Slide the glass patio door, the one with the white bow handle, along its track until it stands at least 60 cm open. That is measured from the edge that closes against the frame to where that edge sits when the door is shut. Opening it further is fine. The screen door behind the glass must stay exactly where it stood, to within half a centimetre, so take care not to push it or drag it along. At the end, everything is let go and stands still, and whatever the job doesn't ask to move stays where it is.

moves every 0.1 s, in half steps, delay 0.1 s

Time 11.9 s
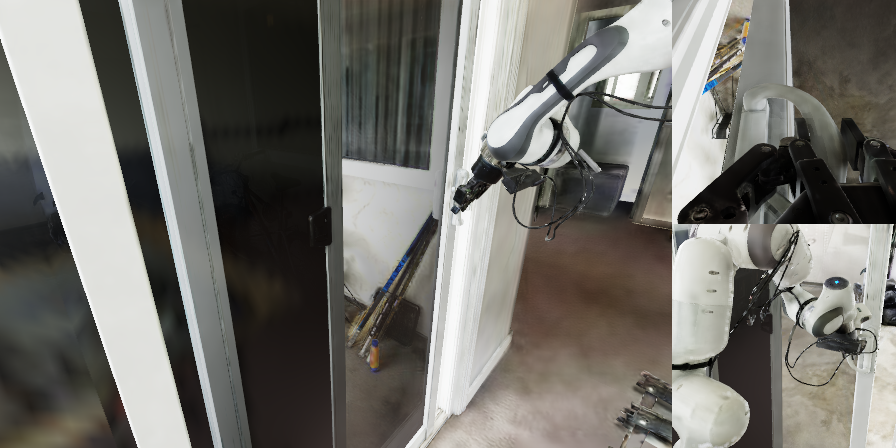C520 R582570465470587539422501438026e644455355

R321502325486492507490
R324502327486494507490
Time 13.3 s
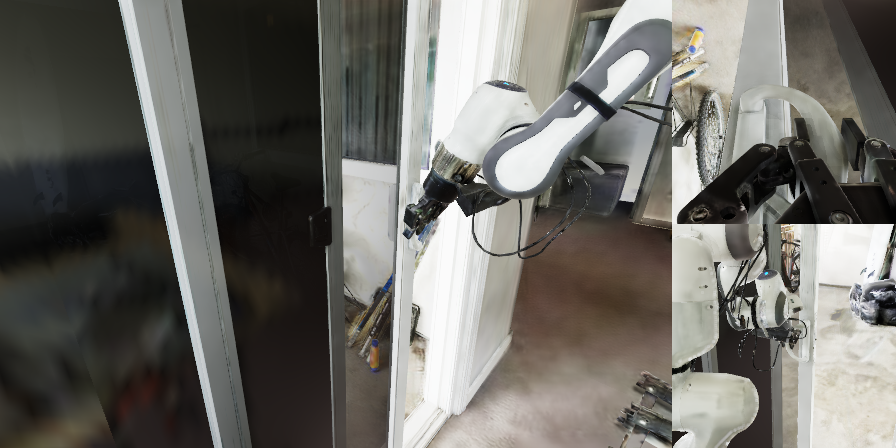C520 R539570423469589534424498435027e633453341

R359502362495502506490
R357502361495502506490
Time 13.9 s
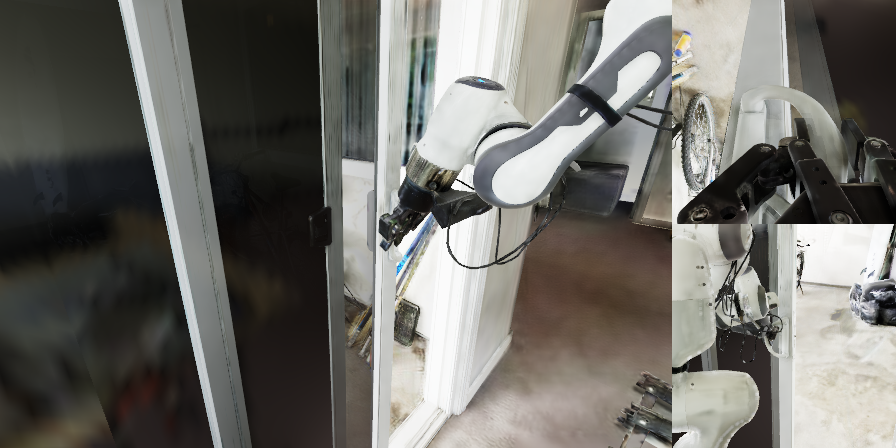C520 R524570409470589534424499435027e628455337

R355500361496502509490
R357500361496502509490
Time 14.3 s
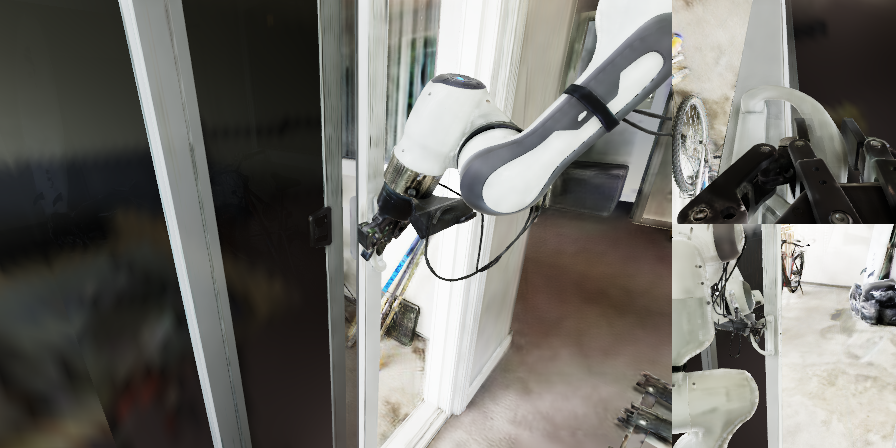C520 R513570398471590533424499435027e623457334

R360500365497502512490
R360500365497502512490
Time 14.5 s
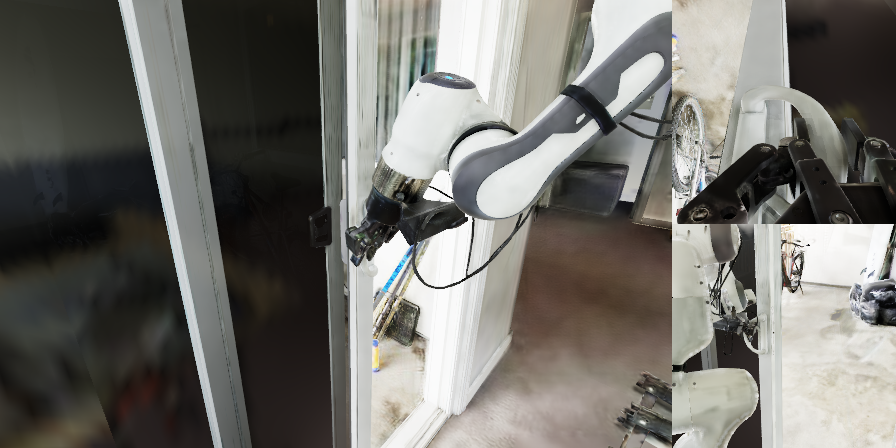C520 R506570391471590533424500435027e620459332

R359500367497502512490
R367500373497502512490
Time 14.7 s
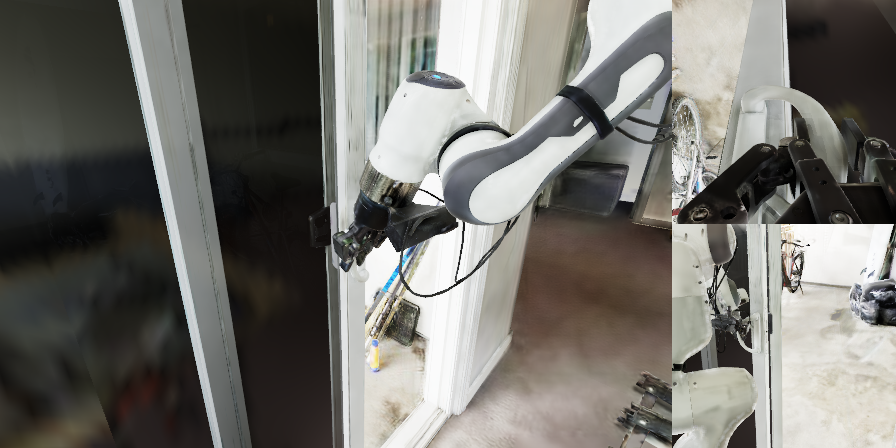C520 R502570387471590533424500435026e618460331

R374500381497500512490
R388500394496500514490
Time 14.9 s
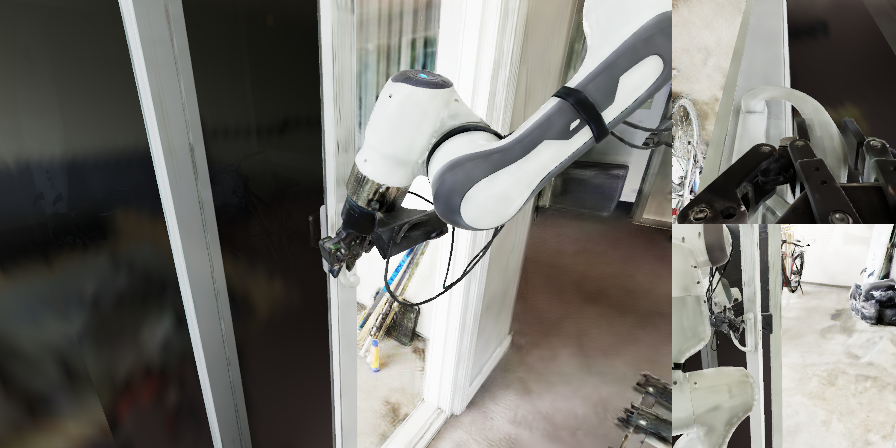C520 R497570382472590534424500435026e615461329

R402500407496500514490
R420500426496500514490
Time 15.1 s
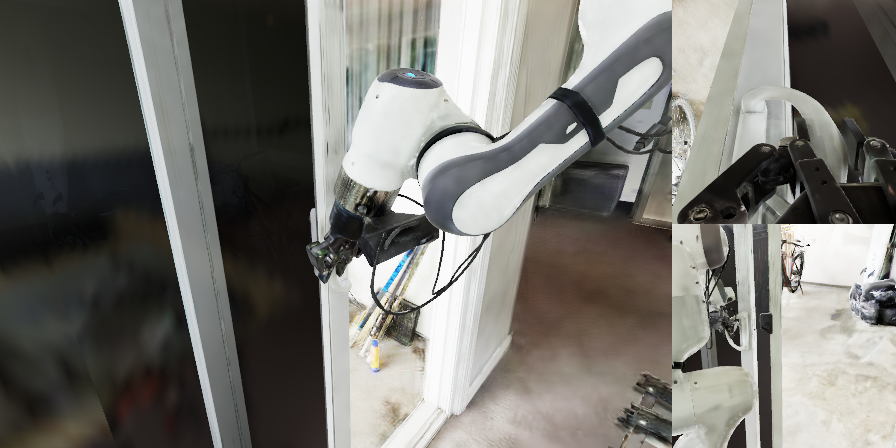C520 R493570378471590534424500435026e613463328

R434500439497500512490
R446500451497502512490
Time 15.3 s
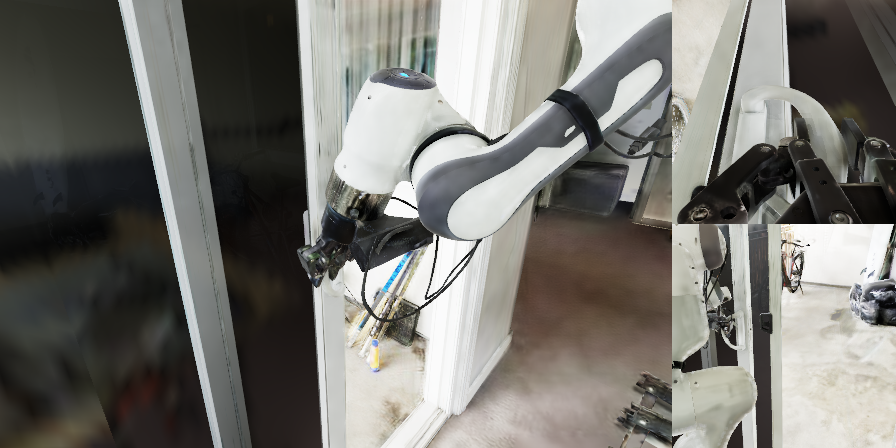C520 R490570375471589534424499435027e612464327

R454500457496502509490
R457500460496502509490
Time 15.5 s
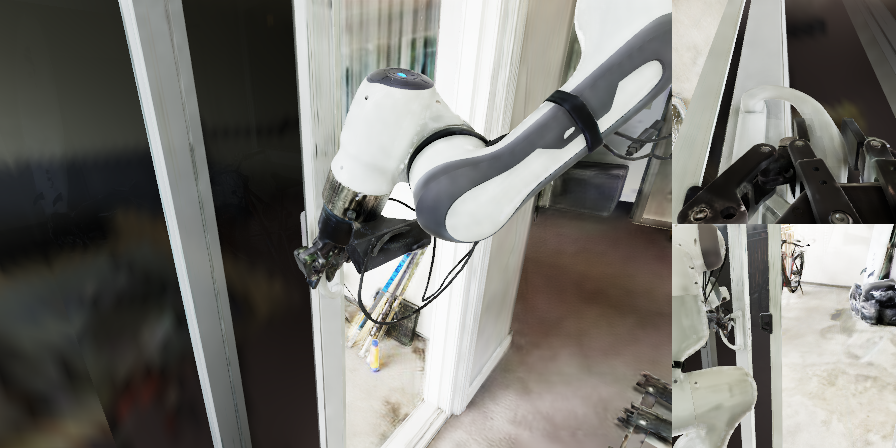C520 R489570374470589533424499435027e611464327

R457500460496502509490
R457500460496502509490
R457500460496502509490
R469500472500504509490
R483500485504506506490
R492500494506508505530
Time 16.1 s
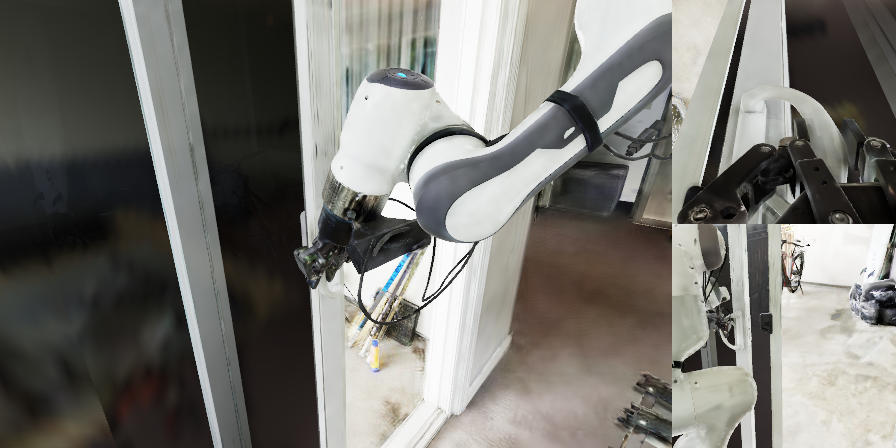C520 R489570374470589534424499435027e611464327

R499500502506510505530
R499500502505508504530
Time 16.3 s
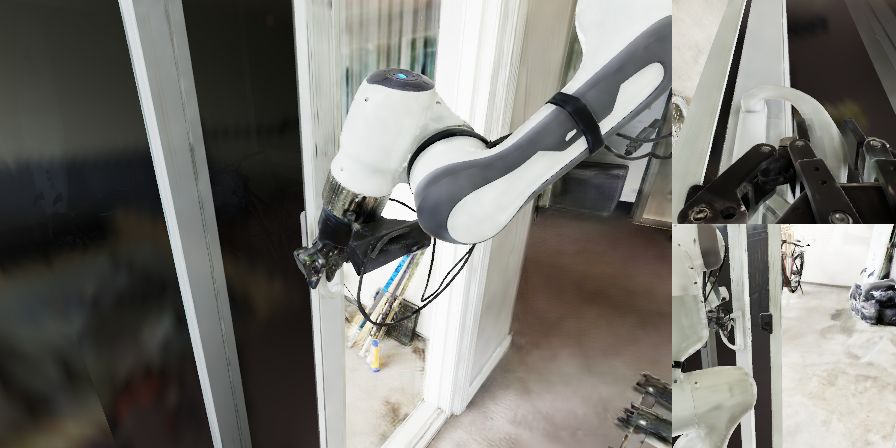C520 R489570374470589535424500436030e611464326

R504500506505508503522
R511496505505506503512
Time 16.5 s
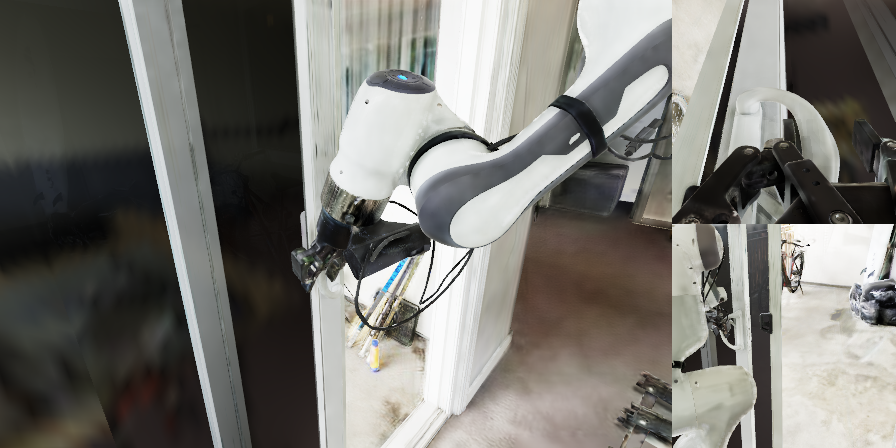C520 R489571373470589535423500436049e611464326

R516494499504506502500
R529480480503506503500
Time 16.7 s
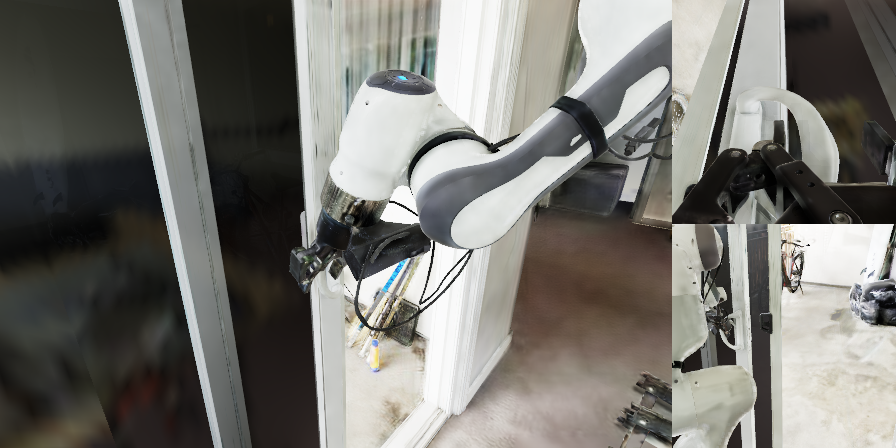C520 R489570373470588536423500436056e611464325

R544468467501506503500
R559446452501508503500
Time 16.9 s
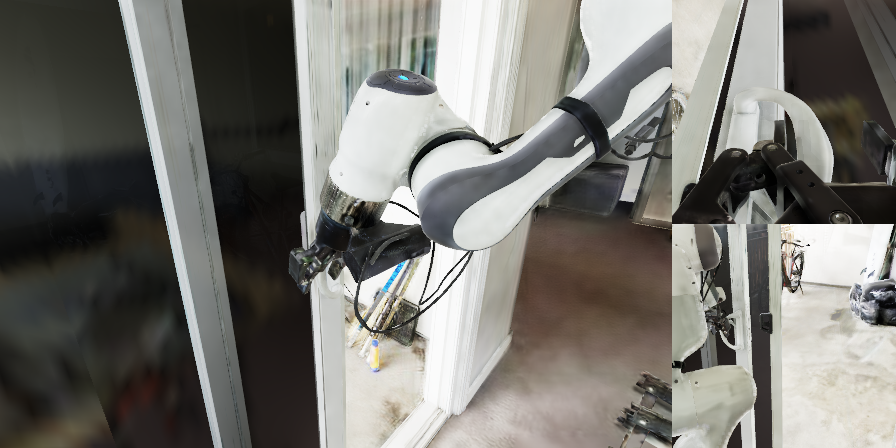C520 R488570372470588536423500436056e611464325

R574428444500508500500
R582420445500508500500
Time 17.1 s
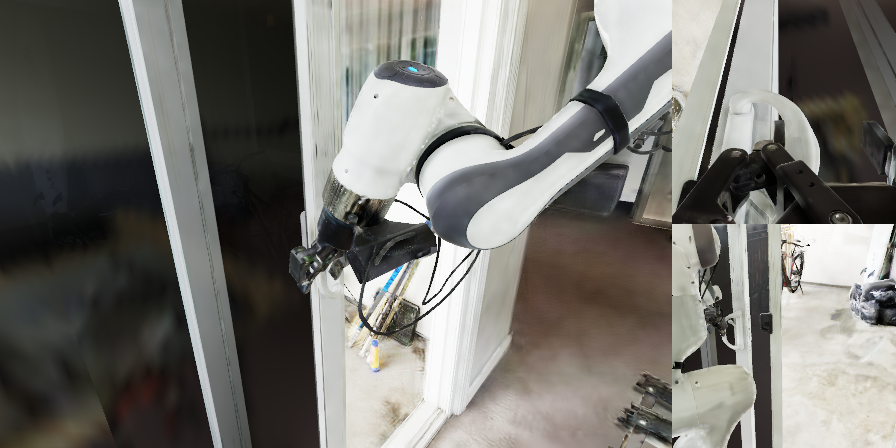C520 R489567368468588537424499435056e614462323

R586418452501508498500
R580432464501508498500
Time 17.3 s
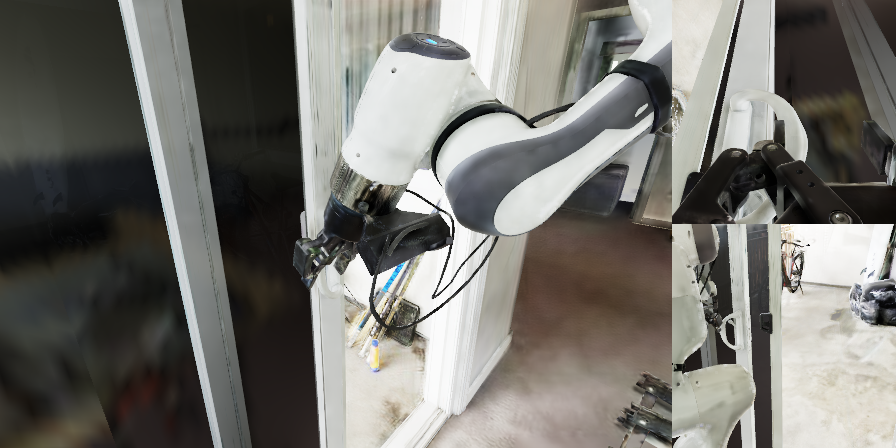C520 R492561363468587537424499435056e619459322

R573446476501508498500
R560468490499508497500
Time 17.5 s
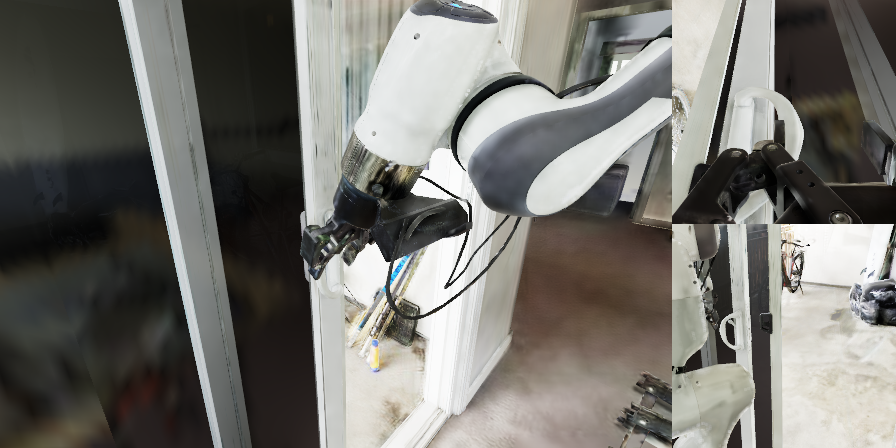C520 R495556360468587536424499435056e623455322

R549484498501508498500
R540494503501508498500
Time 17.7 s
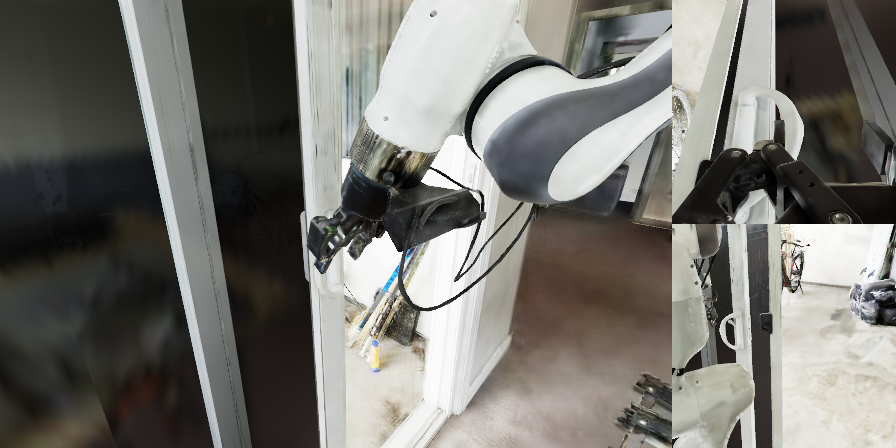C520 R497553358468587536424498435056e626454322

R535500505502508496500
R533500504502508496500
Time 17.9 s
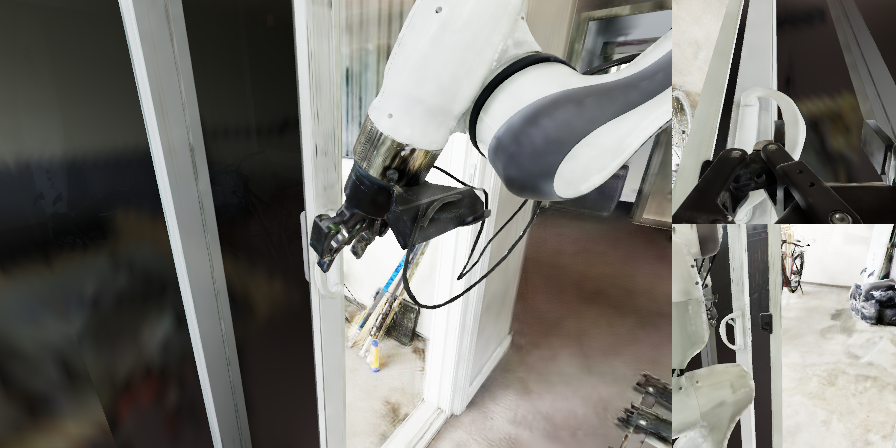C520 R498553358468588536424498435056e627453322

R531498505501508498500
R527496504501508498500
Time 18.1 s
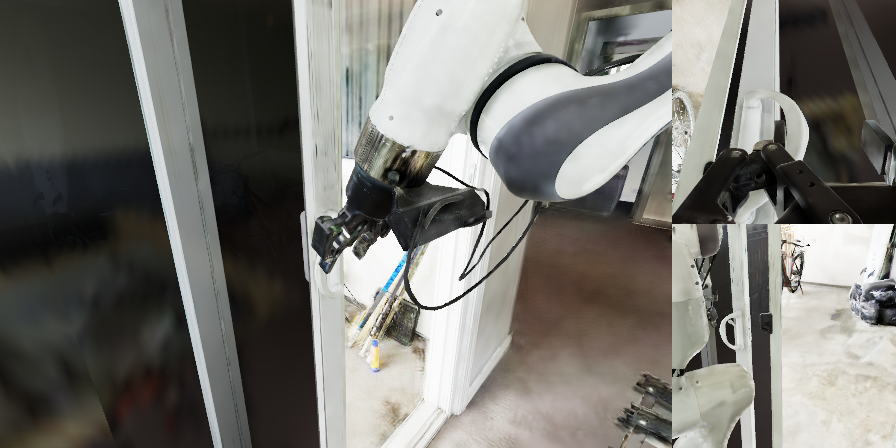C520 R499554359469588537423499436056e627453322

R521494503
R513494501
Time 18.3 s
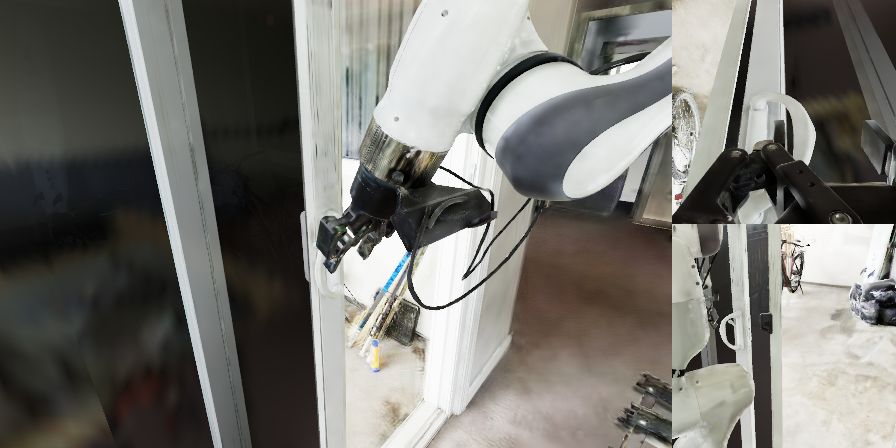C520 R501553359470588537422500437056e629453322

R504498500
hold
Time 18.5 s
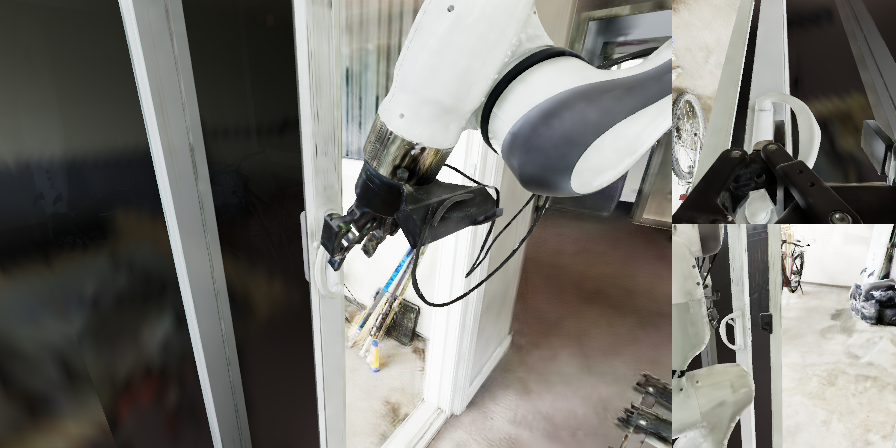C520 R502553359470588538421500438056e630452323

R497502501
R496502500
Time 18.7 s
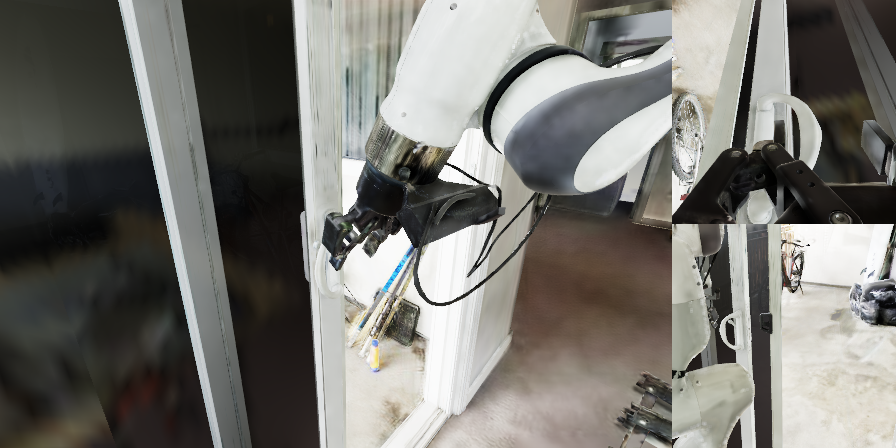C520 R502553359470588538421500438056e630452323

R495502502
R495502502
R495502502
R495502502
R496502500
R495502502
R495502502
R495502502
R495500502
R495500502
R495498502
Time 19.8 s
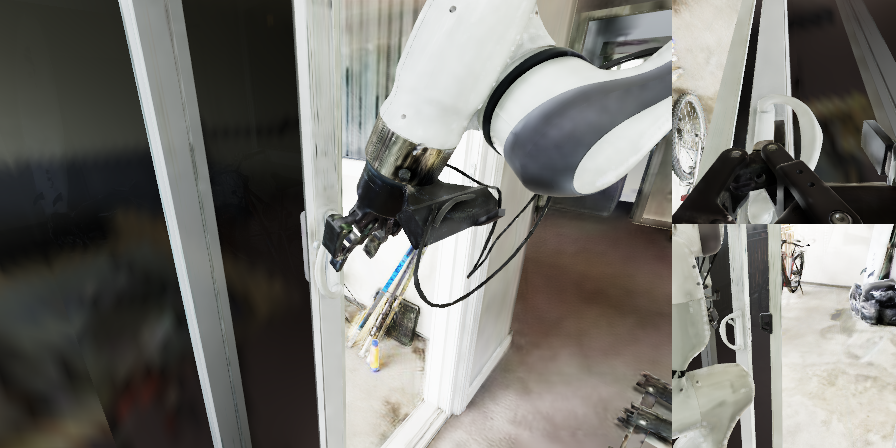C520 R502553359471588538421500438056e630452323

R495498502
R496498500
hold
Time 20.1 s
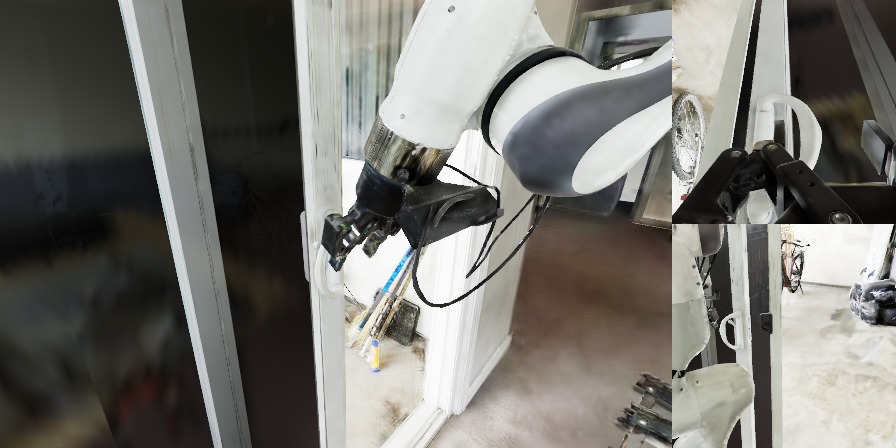C520 R502553359470588538421500438056e630452322

hold
hold
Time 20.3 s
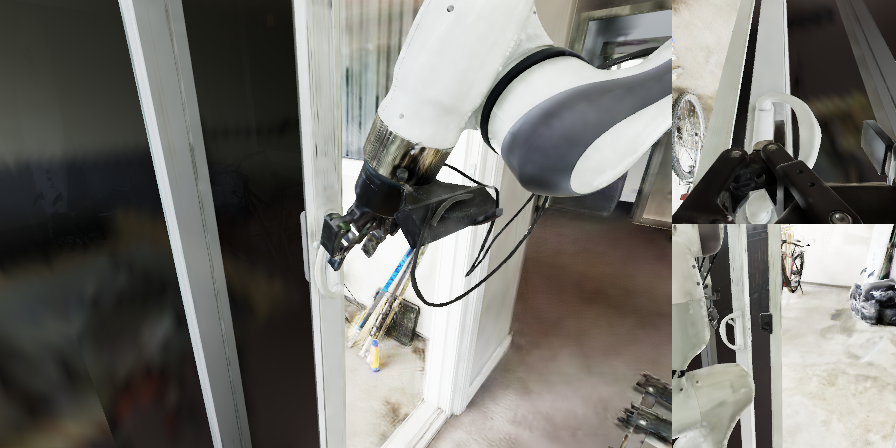C520 R502553359470588538421500438056e629452322

hold
hold
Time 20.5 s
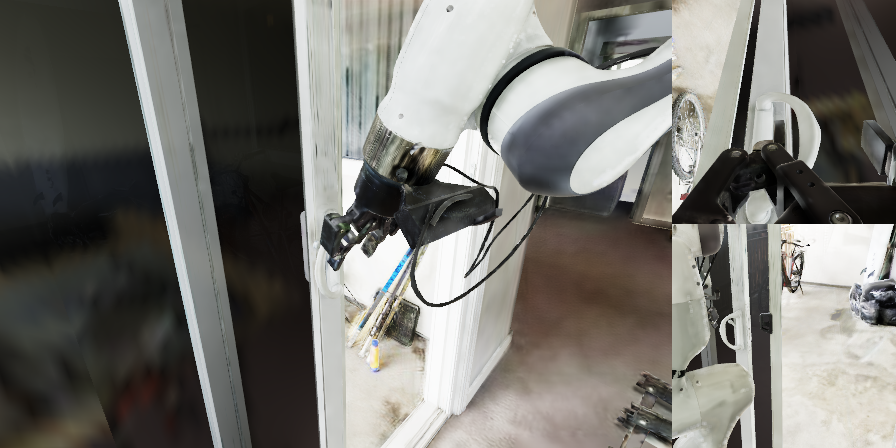C520 R502553359470588538421500438056e629452322

hold
hold
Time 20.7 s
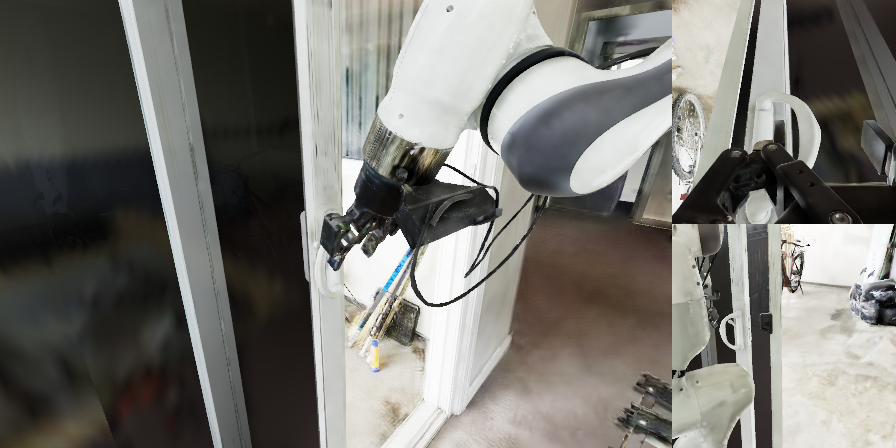C520 R502553359470588538421500438056e629452322

hold
hold
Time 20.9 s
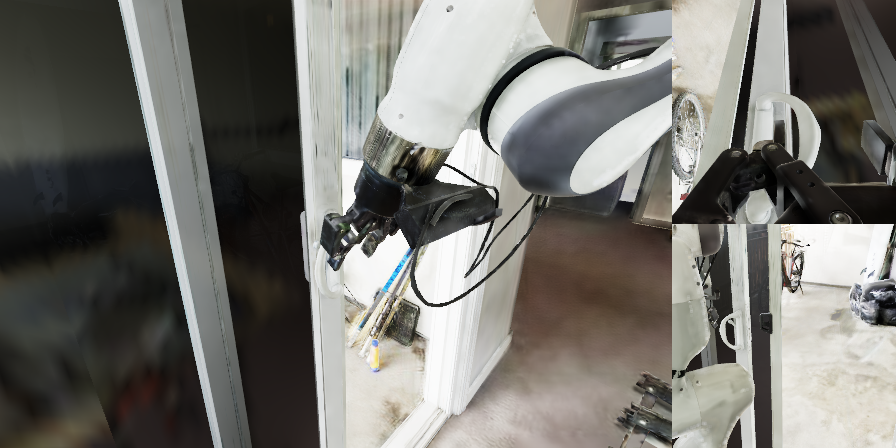C520 R502553359470588538421500438056e629452322

hold
hold
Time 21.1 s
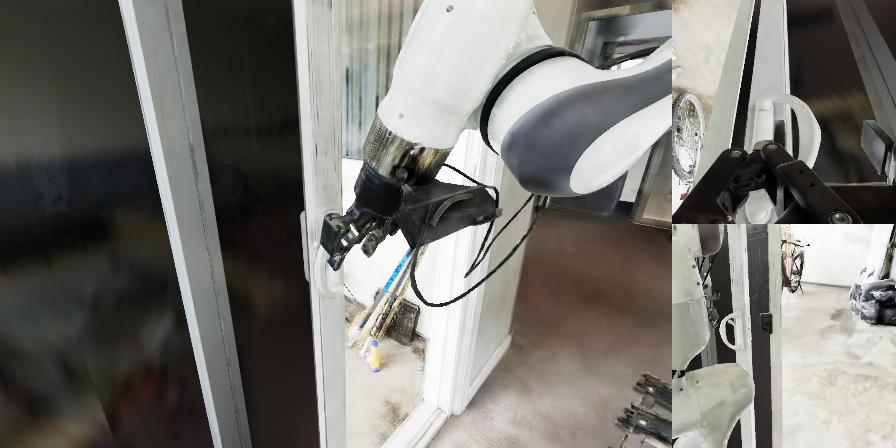C520 R502553359470588538421500438056e629452322

hold
hold
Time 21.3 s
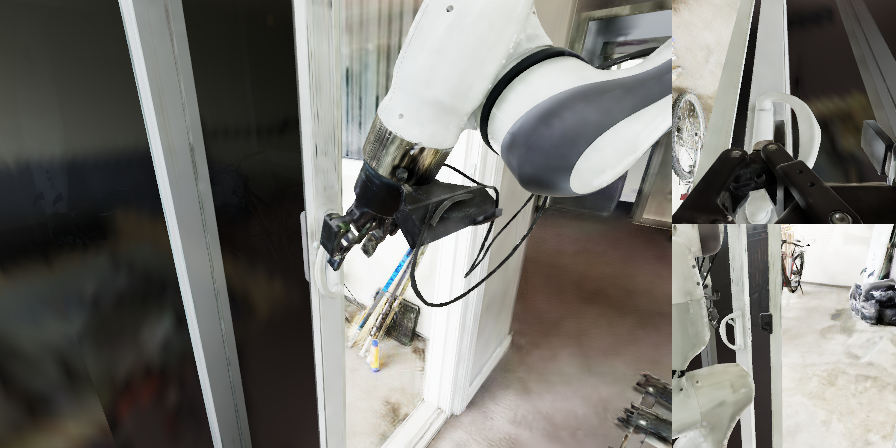C520 R502553359470588538421500438056e629452322

done
